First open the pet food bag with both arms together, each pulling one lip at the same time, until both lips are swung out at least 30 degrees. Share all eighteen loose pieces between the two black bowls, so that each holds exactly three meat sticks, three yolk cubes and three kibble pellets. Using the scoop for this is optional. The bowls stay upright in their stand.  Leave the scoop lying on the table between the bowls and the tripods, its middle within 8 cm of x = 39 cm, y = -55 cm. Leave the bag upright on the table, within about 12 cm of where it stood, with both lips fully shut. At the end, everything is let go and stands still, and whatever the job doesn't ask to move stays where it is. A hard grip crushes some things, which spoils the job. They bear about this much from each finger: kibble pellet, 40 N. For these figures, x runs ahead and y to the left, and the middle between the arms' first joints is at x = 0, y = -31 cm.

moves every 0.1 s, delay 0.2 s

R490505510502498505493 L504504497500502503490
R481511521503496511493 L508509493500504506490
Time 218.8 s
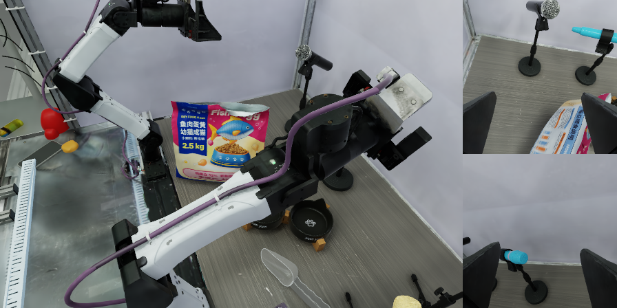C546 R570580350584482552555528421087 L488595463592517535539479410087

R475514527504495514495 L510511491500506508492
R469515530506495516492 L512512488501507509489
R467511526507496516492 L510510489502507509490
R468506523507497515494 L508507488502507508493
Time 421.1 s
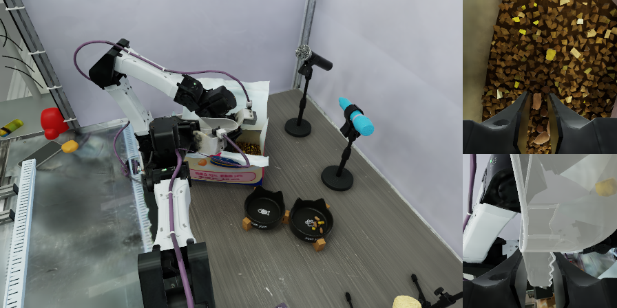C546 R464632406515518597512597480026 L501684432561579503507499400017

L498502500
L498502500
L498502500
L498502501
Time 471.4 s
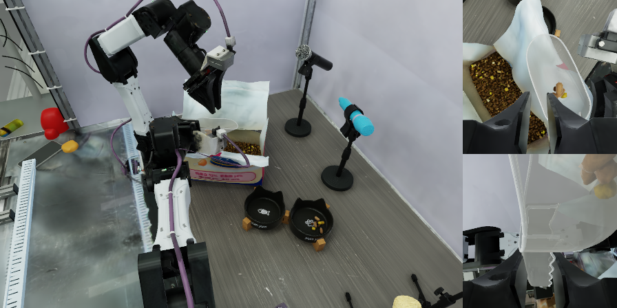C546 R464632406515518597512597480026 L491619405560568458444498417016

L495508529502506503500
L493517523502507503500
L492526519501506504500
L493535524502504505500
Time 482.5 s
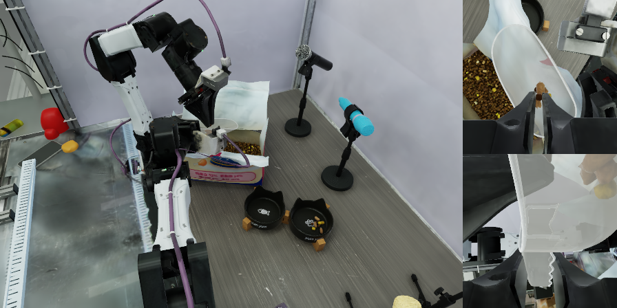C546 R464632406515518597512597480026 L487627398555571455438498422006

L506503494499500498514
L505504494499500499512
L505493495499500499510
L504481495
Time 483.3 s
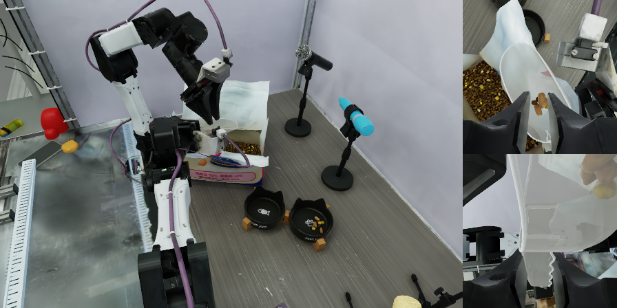C546 R464632406515518597512597480026 L490622396558567453438499421018

L498503501
L499502500
hold
hold
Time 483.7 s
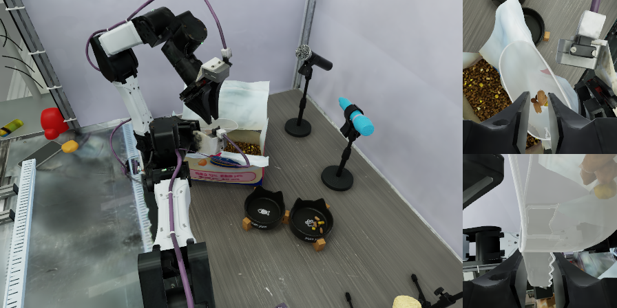C546 R464632406515518597512597480026 L489623396557568454438498421018

hold
hold
hold
L503494514
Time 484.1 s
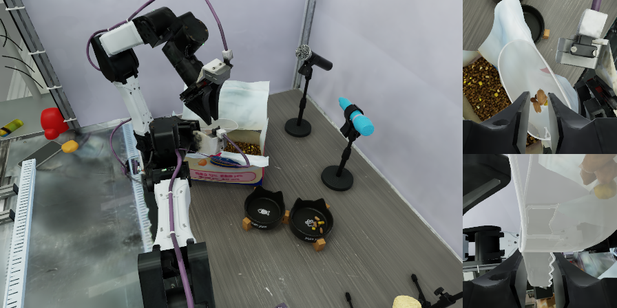C546 R464632406515518597512597480026 L489623396556569455438498421018

L505489528500499500500
L506485535
L506493541501500500500
L503503539501503501500
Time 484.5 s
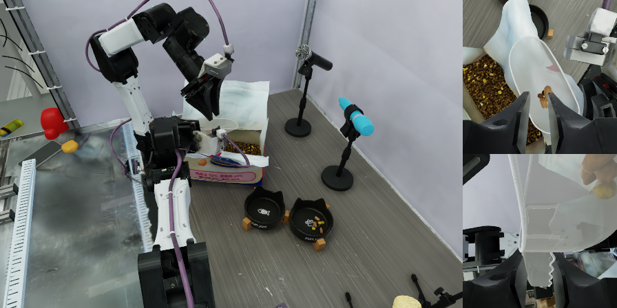C546 R464632406515518597512597480026 L490620401558568456442498419018

L503511541502504502500
L499509529501505502500
L497519522500506501500
L497529518500506501500
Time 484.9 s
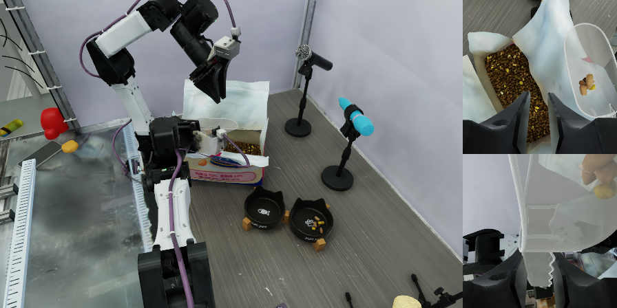C546 R464632406515518597512597480026 L494619416561569461448498415018

L499537522500504501500
L504523516499504498500
L507524507499504495500
L508529501499504495500
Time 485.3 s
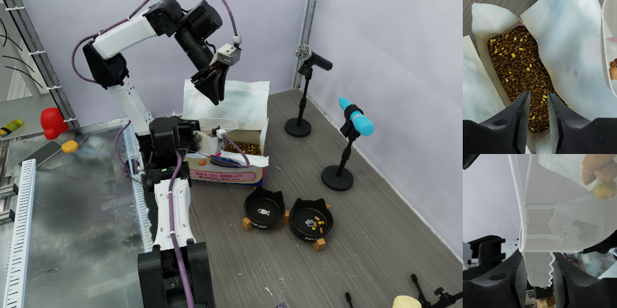C546 R464632406515518597512597480026 L493628424558573463449496414018

L507541502499501496500
L508529501499501495500
L511528500499500494500
L512530500499499494500
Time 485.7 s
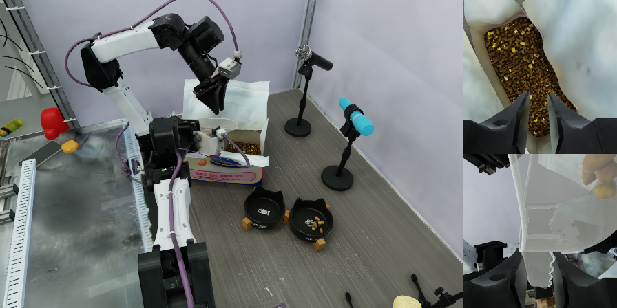C546 R464632406515518597512597480026 L492639425556574463449496414018

L510540500499498495500
L508531500499497496500
L510530500499496495500
L511531499499496494500
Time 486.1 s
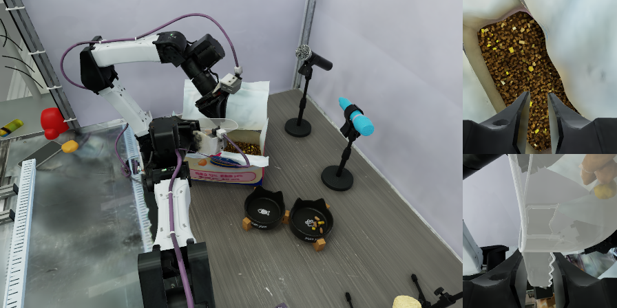C546 R464632406515518597512597480026 L493651426557574463450496414018

L509539499499496496500
L508533499500497497500
L510526499499497496500
L509521498499498495500
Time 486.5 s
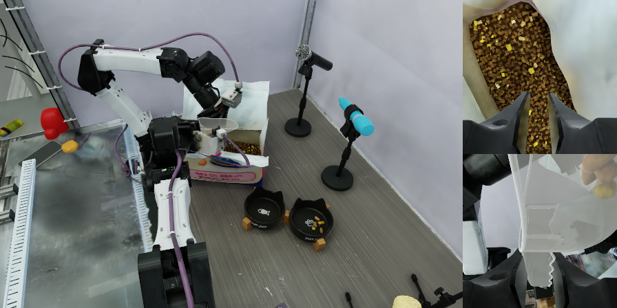C546 R464632406515518597512597480026 L494662426558574466453497412018

L507522499499499496500
L505520499499499496500
L505515499499500496500
L504513499499500496500
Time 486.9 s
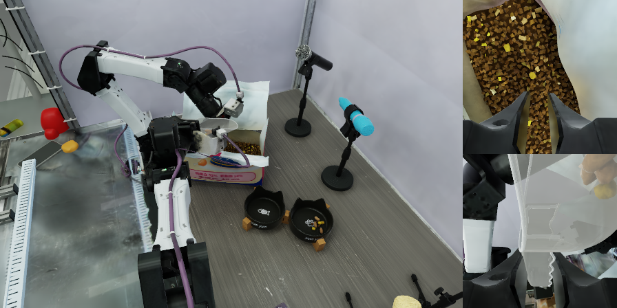C546 R464632406515518597512597480026 L495669426560573468455497411018

L503511498499500497500
L502511498499500497500
L501512499
L501513499
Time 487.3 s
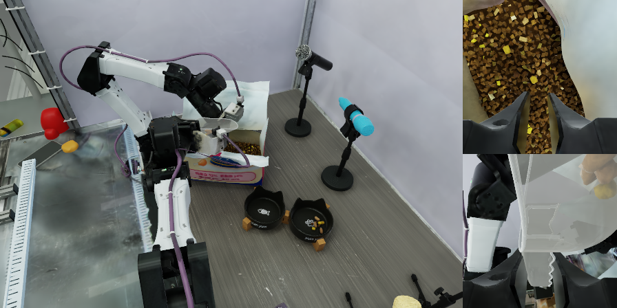C546 R464632406515518597512597480026 L496673426561573468455498411018

L501510499
L501506499
L501504499
L500504499
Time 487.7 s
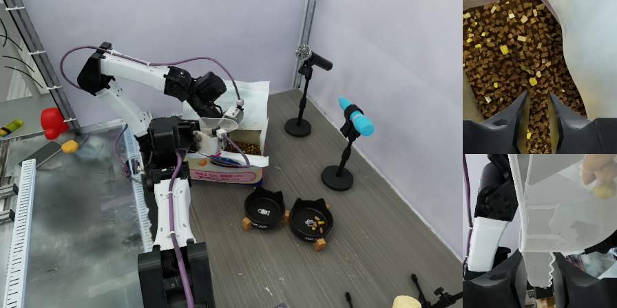C546 R464632406515518597512597480026 L496675426561572468456498410018

L499505499
L499505499
L498504500
hold
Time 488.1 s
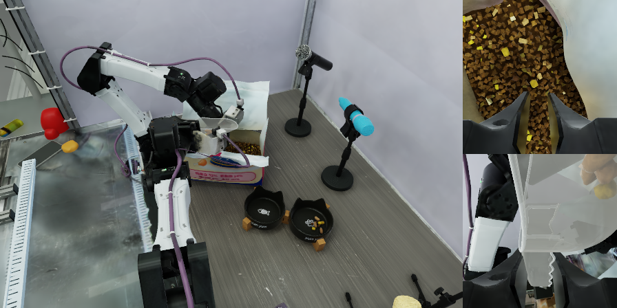C546 R464632406515518597512597480026 L496676426562572468456498410018

hold
hold
hold
hold
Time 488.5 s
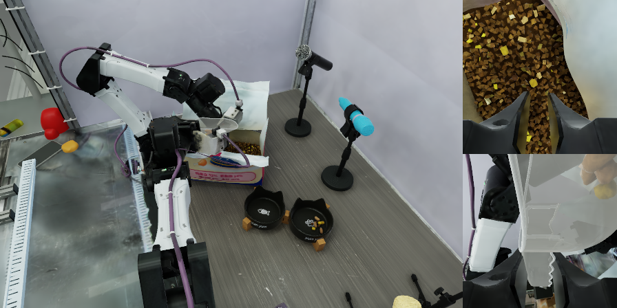C546 R464632406515518597512597480026 L496676426563571468456498410018

hold
L506510500
L513519501
L513522501
L510519501
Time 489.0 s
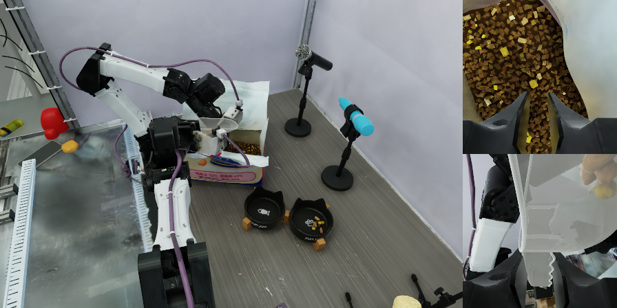C546 R464632406515518597512597480026 L496677425563571467455498411018

L507508501
L506501501500500497500
L505501501
L503501501
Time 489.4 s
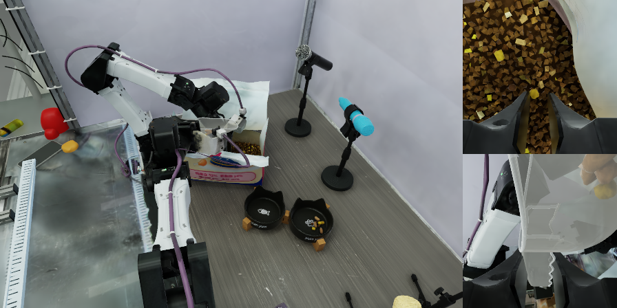C546 R464632406515518597512597480026 L498683425561572467455497411018

L502502501
L502502502
L501503502
L501503502
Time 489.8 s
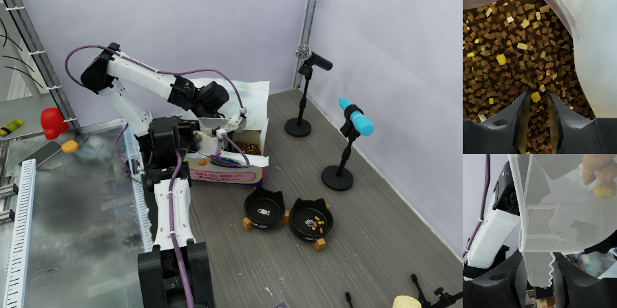C546 R464632406515518597512597480026 L499683425562571467455498411018

L500503501501500501483
L500501501501500500483
L500501500501500500490
L499501500501500500494
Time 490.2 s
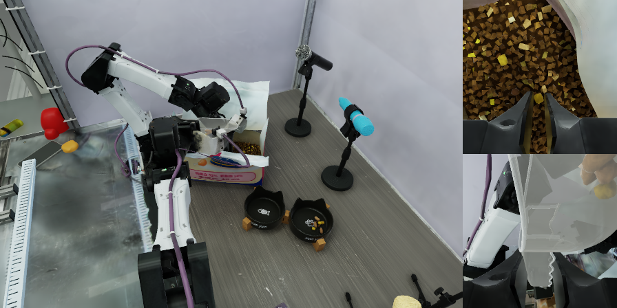C546 R464632406515518597512597480026 L499684425562571467456497410009

L500495501501500500494
L500489501501500500494
L500475501
L500461501
L501463500
L499474501
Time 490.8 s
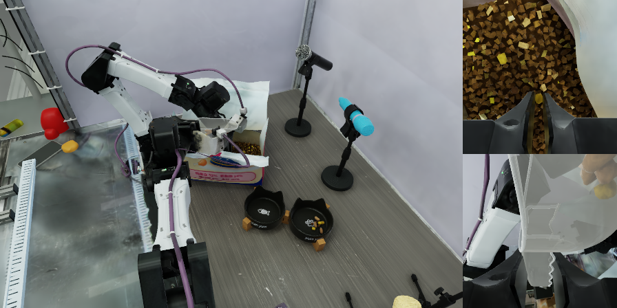C546 R464632406515518597512597480026 L499682425562572467456497410007

L494490501
L495494501
L497493501
L499492501
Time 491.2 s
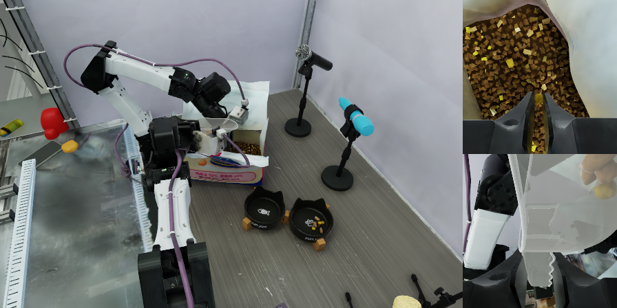C546 R464632406515518597512597480026 L500676425562571467456497410007

L500491501
L502491501
L502494501
L501498501
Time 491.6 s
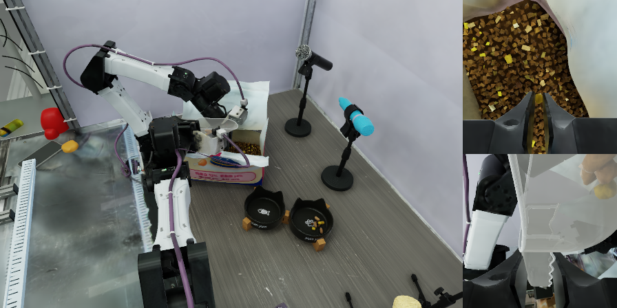C546 R464632406515518597512597480026 L499675425562572467456497410007

hold
hold
hold
hold
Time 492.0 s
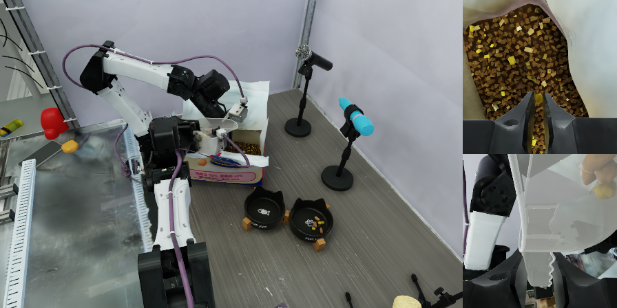C546 R464632406515518597512597480026 L499674426562571468456498410007

L498476500499502500494
L496452500499504500494
L494431500499506499494
L490426499498508500494
L482436498498509505494
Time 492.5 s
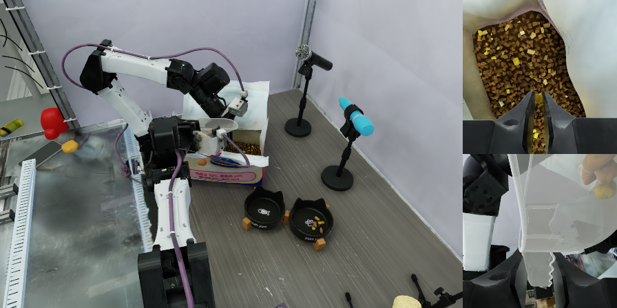C546 R464632406515518597512597480026 L500664426564570468455500411007

L479444497498509508494
L478447490498510509494
L477447484498511509494
L474455467498510509494
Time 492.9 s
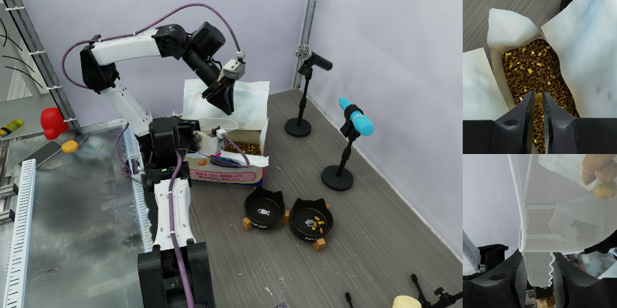C546 R464632406515518597512597480026 L500637427567565464450503413007

L473465451498510509494
L473487444499508510494
L479501451499501510494
L486510459500496509494
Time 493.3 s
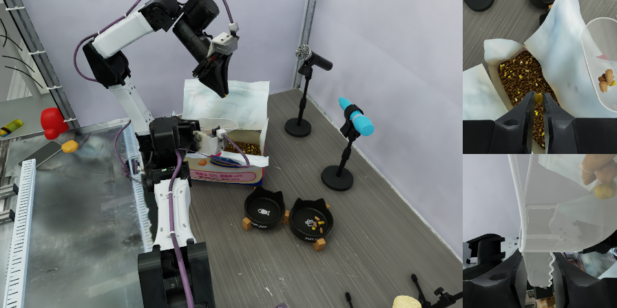C546 R464632406515518597512597480026 L495618416562564455439503421007

L494510471500494507494
L499517477500494505494
L502523483499493503494
L502528483499494502494
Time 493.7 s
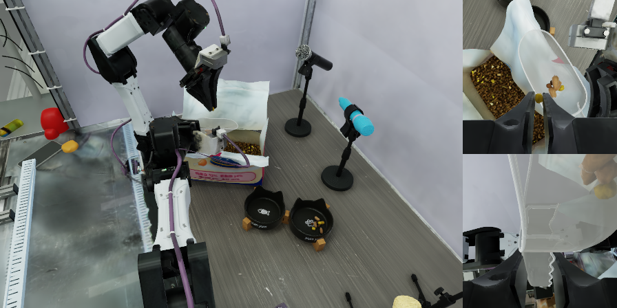C546 R464632406515518597512597480026 L489618402556568452435500424007

L502526482498496501494
L505513486497496499494
L507507490496496498494
L507505493496497498494
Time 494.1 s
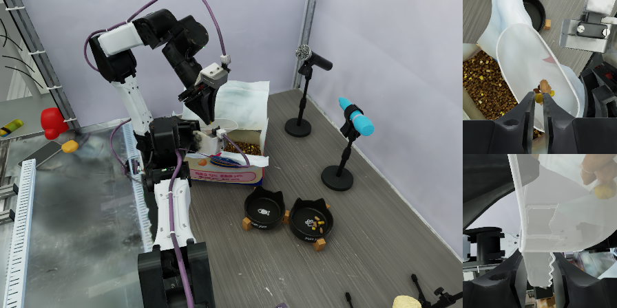C546 R464632406515518597512597480026 L487626398554571455436500423007

L505505494497498499494
L504504495497498499494
L504503495497498500514
L503504495498498500509
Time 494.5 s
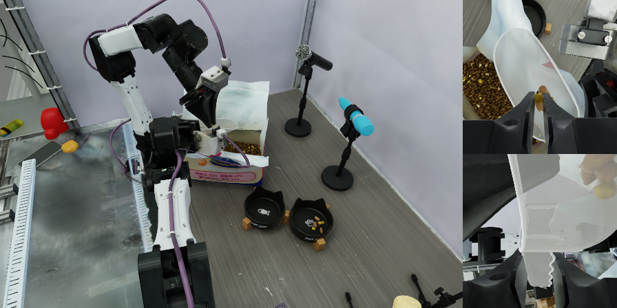C546 R464632406515518597512597480026 L488627398556570455437500422007

L503493495498498500507
L503482495
L502482496
L501488497
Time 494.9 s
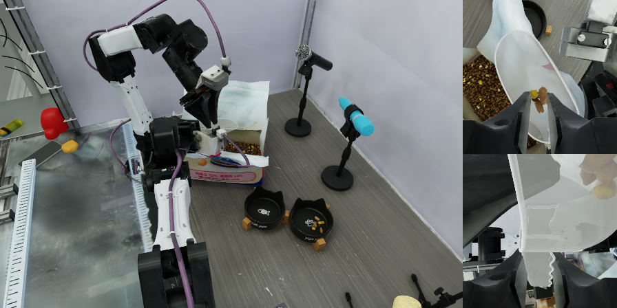C546 R464632406515518597512597480026 L488627397556569455438500422016

L498502499501499503500
L497506499501499504500
L499505498501499503500
L499503498
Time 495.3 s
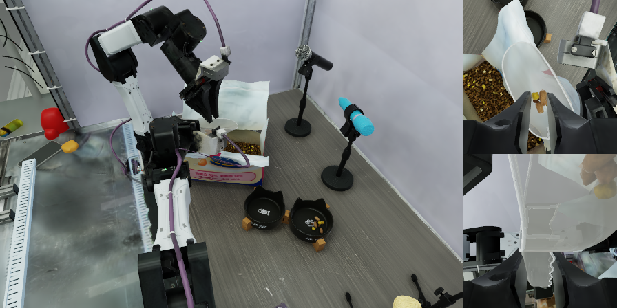C546 R464632406515518597512597480026 L489622397558567454438500422016

hold
hold
L500498500
hold
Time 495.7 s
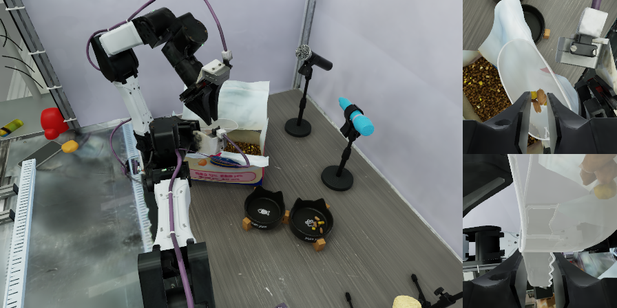C546 R464632406515518597512597480026 L489623396557569455439499421016

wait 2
L504494514
L507489527500499501500
L508485536
L508493541502500502500
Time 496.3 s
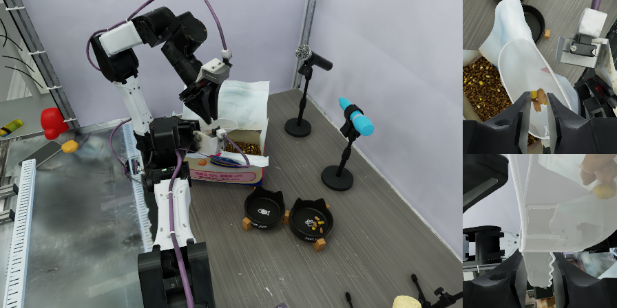C546 R464632406515518597512597480026 L489622398557569455440499420016

L504505539503504504500
L503513540503505505500
L501511529502506504500
L502519523501506504500
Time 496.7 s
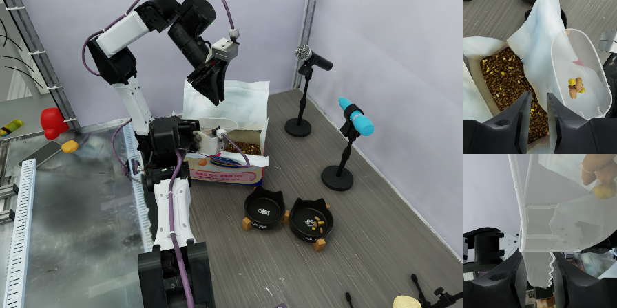C546 R464632406515518597512597480026 L494618412561569460446499416016

L502528519501506504500
L505538522501505505500
L505528518501504502500
L507527510500504499500
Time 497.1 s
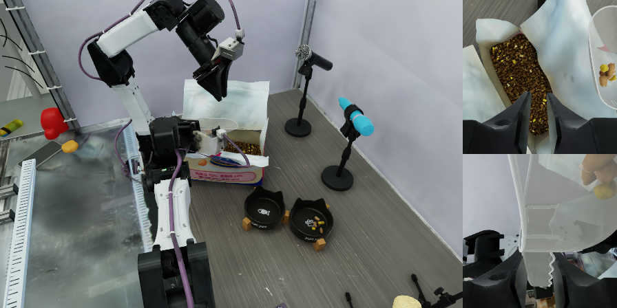C546 R464632406515518597512597480026 L495624422557573462448497415016

L508530504500503498500
L508540505500501499500
L509530505
L511530505501500497500
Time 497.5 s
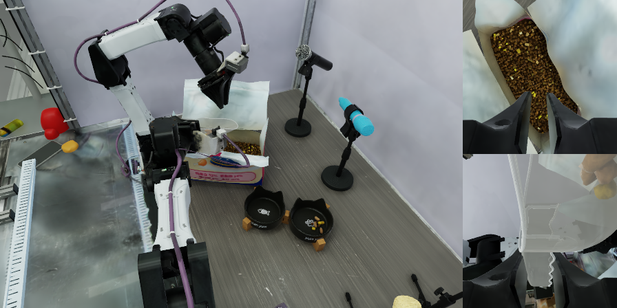C546 R464632406515518597512597480026 L495635426553577464449496414016

L512532504501500497500
L511542504502499498500
L509533504
L511533504502498497500
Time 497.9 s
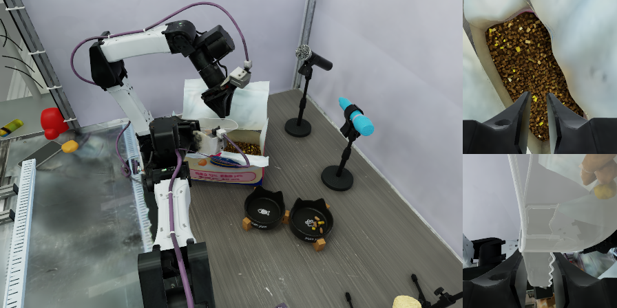C546 R464632406515518597512597480026 L497646427552578466450495413016

L512533505502497497500
L511540505502496498500
L509534504501497499500
L508529503500497498500
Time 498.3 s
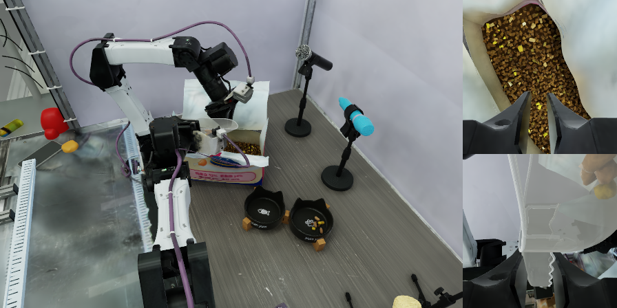C546 R464632406515518597512597480026 L498658428551580469452497412016

L508525501500498497500
L506526501
L504523501
L504518500
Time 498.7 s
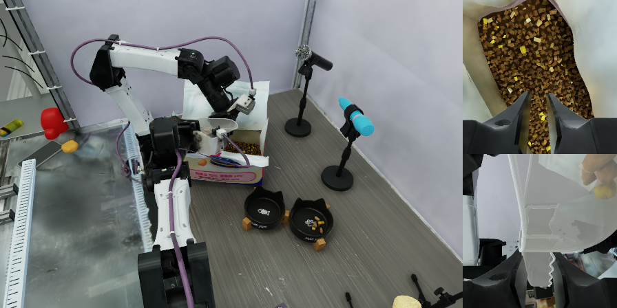C546 R464632406515518597512597480026 L499667429552581472454498411016

L503515500
L502514500499499499500
L501513500
L501514500
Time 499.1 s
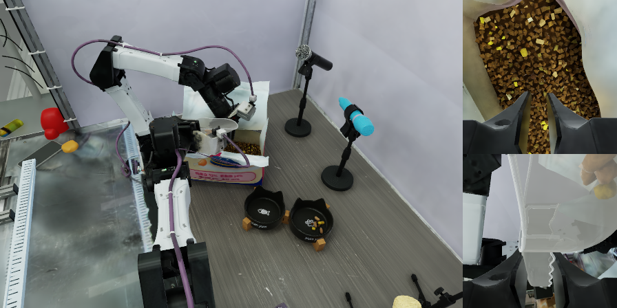C546 R464632406515518597512597480026 L500672429553580472455499411016

L500515500
L499515500
L499512500
L499509500
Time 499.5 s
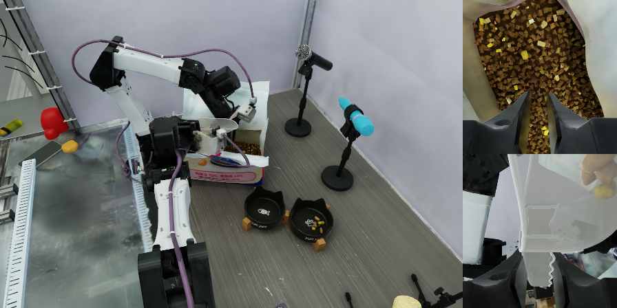C546 R464632406515518597512597480026 L501674430553580472456499410016

L498508500
L498509500
L497509500
L497508500
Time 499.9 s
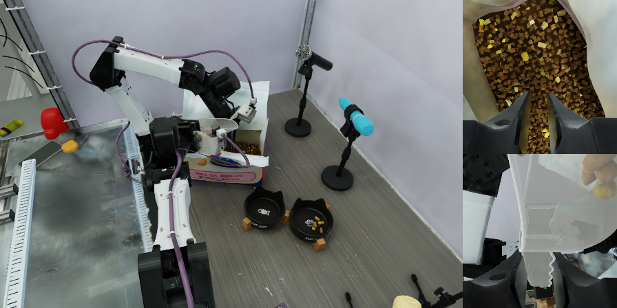C546 R464632406515518597512597480026 L501674429554580472456499410016

L499504500
hold
hold
hold
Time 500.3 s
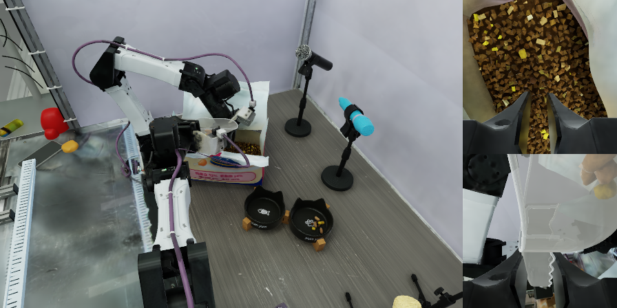C546 R464632406515518597512597480026 L501676430553580472456498410016

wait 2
L503506500
L505511501
L507515501
L507514502
L507509502
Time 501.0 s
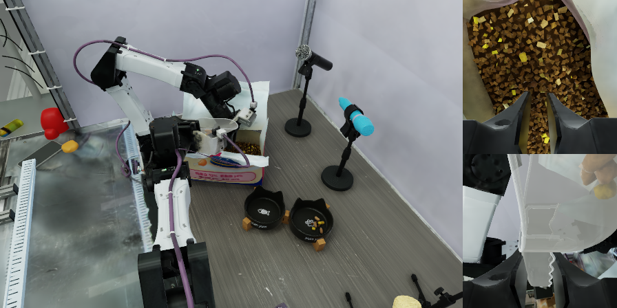C546 R464632406515518597512597480026 L501678429553580472456498410016

L506507502
L504507501
L502507501
L502506501
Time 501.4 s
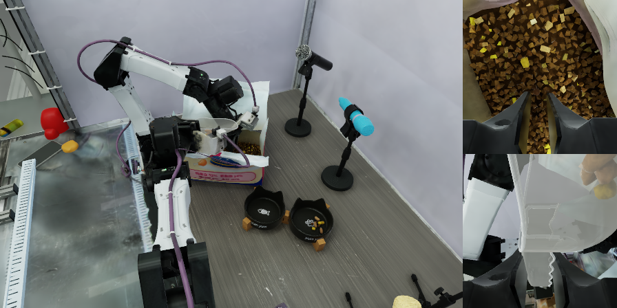C546 R464632406515518597512597480026 L503682430552581472456497410016

L502504501
L502503501
L501502501
L500502501
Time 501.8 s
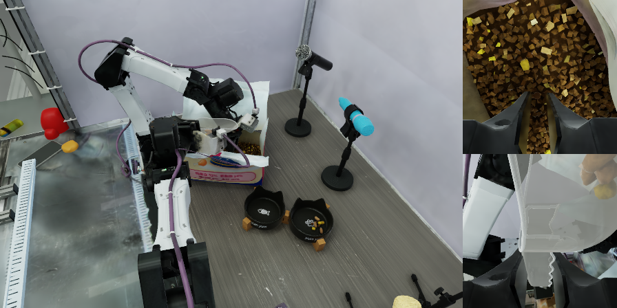C546 R464632406515518597512597480026 L503683430553580472456498410016

L500502501
L500503501
L500502501
L500502501
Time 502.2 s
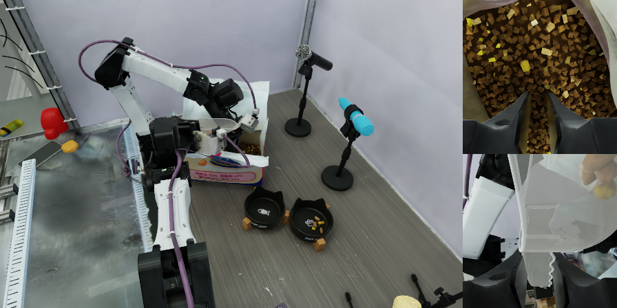C546 R464632406515518597512597480026 L503684430553580472456498410016

L499502501
L499502501
L499502501
L499502501
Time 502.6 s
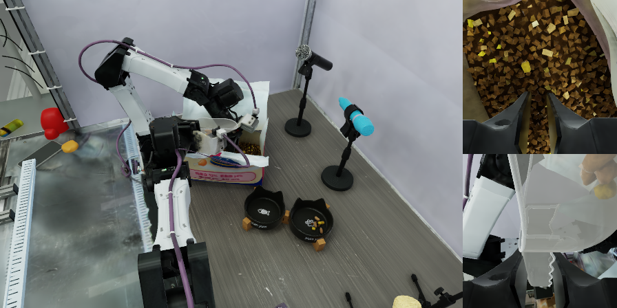C546 R464632406515518597512597480026 L503684430553580472456497410016

L499502501
L499502501
L499502501
L499502501
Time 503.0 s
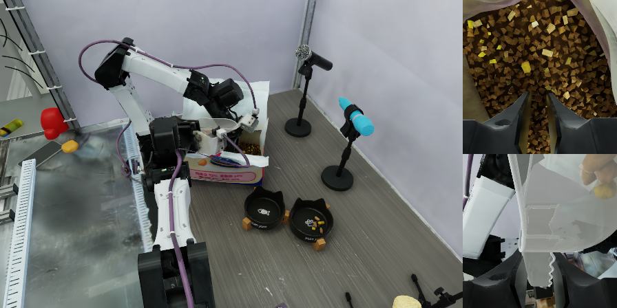C546 R464632406515518597512597480026 L504684430553579471455498411015

L498502501
L498502501
L498502501
L498502501
L498502500501500501485
L498502500501500501485
L498502500501500501492
L498502500501500501495
